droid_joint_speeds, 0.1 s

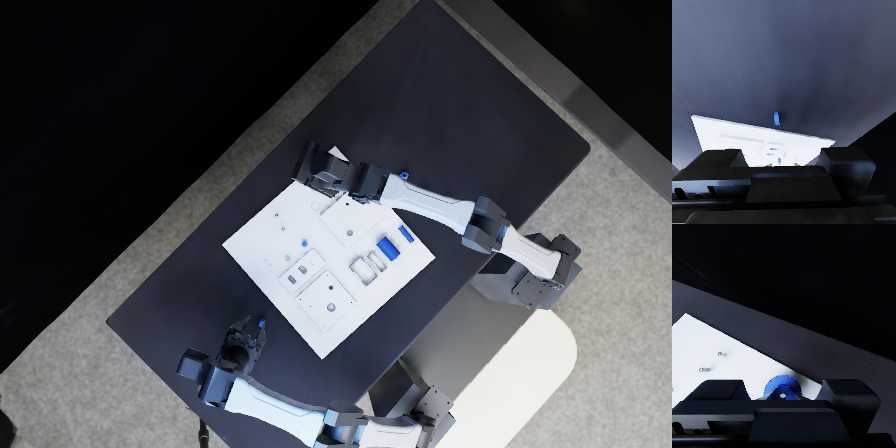R joints 19 146 134 -38 0 0, 578 -48 55, 60 21 -77, 33 -94 0, 30. L joints 20 135 127 -81 22 -83, 463 311 114, 14 -34 -93, 97 24 6, 33. Camera 402 99 1428, 5 -6 -100, -75 -66 0

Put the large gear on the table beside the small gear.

[-0.08, -0.49, -0.52, -0.30, -0.05, -0.08, 0.74, -0.53, -0.21, -0.21, 0.04, -0.92, 0.47, 0.55]
